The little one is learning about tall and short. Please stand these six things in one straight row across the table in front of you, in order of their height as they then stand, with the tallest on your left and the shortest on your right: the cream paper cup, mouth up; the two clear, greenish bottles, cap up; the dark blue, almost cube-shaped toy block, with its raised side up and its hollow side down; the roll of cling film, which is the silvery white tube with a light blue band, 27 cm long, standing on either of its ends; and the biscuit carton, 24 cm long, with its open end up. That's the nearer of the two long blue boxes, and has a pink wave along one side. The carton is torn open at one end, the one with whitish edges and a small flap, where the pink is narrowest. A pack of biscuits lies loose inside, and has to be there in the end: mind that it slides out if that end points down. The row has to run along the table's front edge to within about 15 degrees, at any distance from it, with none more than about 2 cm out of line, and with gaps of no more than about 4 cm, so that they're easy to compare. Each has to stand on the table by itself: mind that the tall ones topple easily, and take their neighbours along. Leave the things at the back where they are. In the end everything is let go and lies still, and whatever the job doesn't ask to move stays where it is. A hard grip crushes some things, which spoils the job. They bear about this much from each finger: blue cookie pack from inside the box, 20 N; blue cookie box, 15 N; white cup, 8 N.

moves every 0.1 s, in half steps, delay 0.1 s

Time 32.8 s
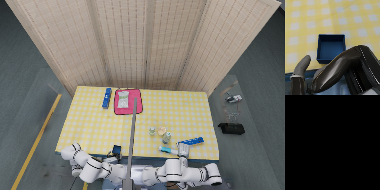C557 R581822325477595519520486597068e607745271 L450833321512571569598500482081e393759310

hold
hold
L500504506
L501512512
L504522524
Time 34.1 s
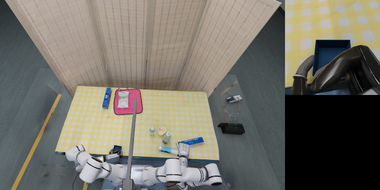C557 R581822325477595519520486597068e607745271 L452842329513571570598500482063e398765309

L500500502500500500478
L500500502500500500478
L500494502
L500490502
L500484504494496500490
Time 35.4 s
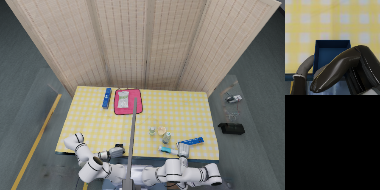C557 R581822325477595519520486597068e607745271 L457835332502591541600499497063e398747325

L513492517468486500490
L514494519468486500490
L513496517468486498490
L514496519470486498490
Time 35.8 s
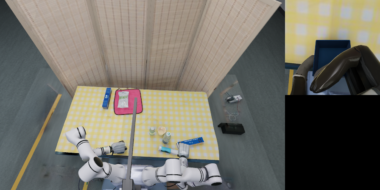C557 R581822325477595519520486597068e607745271 L460834334499599516600500508063e403738332

L515498517470486498490
L515498517470486496490
L515498517469486494490
L514498519469486494490
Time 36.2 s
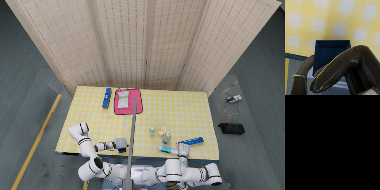C557 R581822325477595519520486597068e607745271 L463834336502600491598500520063e408733336

L515500519469486494490
L515504517471486492490
L515506517471486490490e508502503
L517508511471488488490
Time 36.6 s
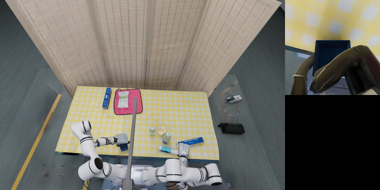C557 R581822325477595519520486597068e607745271 L466834339510594467595500532063e412730338

L517510513471488488490
L517514511471488488490
L517514511473488486490
L515518507475490488490
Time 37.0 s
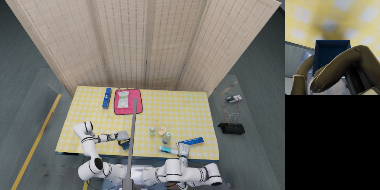C557 R581822325477595519520486597068e607745271 L470836342523582448591500542063e414735339

L510522503481492491490
L506516502487496493490
L504514500492498495490
L502514500496498496490
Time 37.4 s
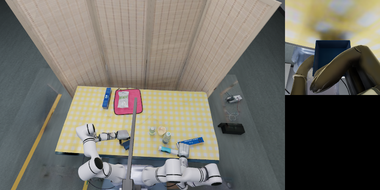C557 R581822325477595519520486597067e607745271 L472840343532573440588500547063e415741338

L502516498494498498490
L502512498
L500512498498500498490
L500514498
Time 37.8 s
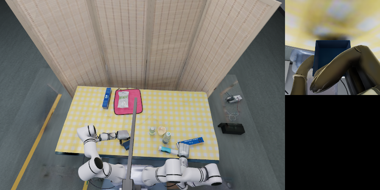C557 R581822325477595519520486597067e607745271 L472842344533571438588500548063e416745337

L500510498
hold
hold
hold
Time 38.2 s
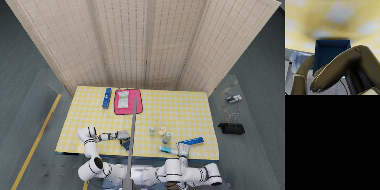C557 R581822325477595519520486597067e607745271 L472844344534571438588500548063e416747336

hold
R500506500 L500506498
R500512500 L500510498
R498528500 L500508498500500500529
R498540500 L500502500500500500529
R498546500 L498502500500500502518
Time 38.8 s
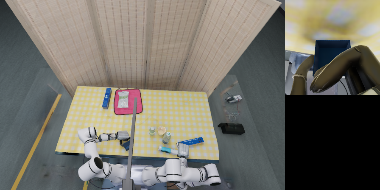C557 R581826325477595519520486597067e606748271 L472845343534570438588500548073e416748335

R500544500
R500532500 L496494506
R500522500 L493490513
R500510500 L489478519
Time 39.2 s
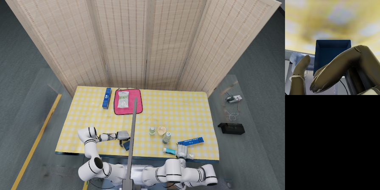C557 R580834325477595519520486597067e604753271 L472845344534570438588500548082e416747336

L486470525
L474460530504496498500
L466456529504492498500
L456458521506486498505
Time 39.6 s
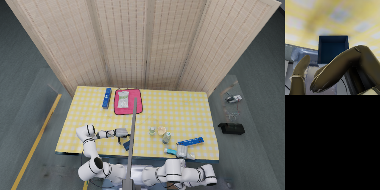C557 R580835325477596519520486597067e603754271 L468838348536571439587499550082e414742337

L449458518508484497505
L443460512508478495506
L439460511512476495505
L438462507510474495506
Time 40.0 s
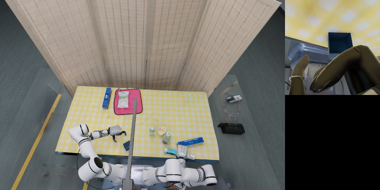C557 R580835325477595519520486597067e603754271 L458830351544573448580494560086e406736334

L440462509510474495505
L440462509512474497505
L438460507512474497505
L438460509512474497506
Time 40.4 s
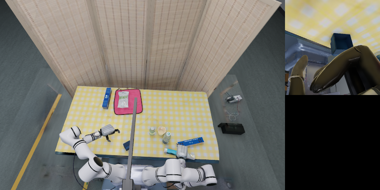C557 R580835325477595519520486597067e603754271 L445822352554575463568487572090e396732328

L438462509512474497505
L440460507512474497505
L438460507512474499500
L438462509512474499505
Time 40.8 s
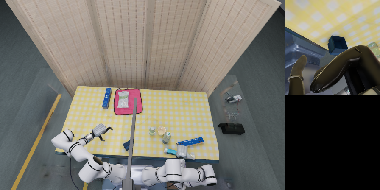C557 R580835325477595519520486597067e603754271 L433814353561577480553479582094e388728320

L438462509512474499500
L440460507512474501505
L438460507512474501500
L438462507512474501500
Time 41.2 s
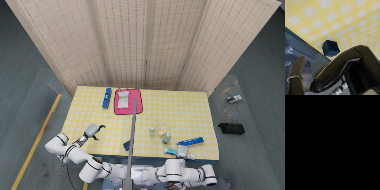C557 R580835325477595519520486597067e603754271 L420807354563578498538472588097e383725313

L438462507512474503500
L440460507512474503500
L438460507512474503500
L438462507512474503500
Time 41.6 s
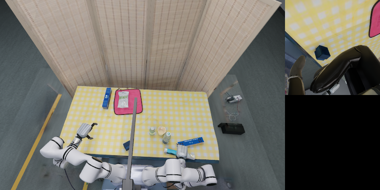C557 R580835325477595519520486597067e603754271 L408799355561578516522465591097e380722307

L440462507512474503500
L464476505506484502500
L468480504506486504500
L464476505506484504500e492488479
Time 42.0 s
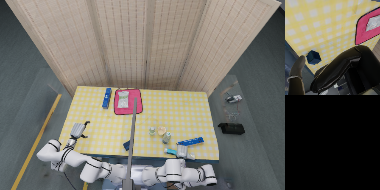C557 R580835325477595519520486597067e603754271 L398793356556578529509459591097e378720303

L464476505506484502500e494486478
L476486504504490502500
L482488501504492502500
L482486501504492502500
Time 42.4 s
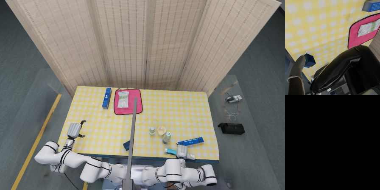C557 R580835325477595519520486597067e603754271 L393790357552577537501456590097e377718300

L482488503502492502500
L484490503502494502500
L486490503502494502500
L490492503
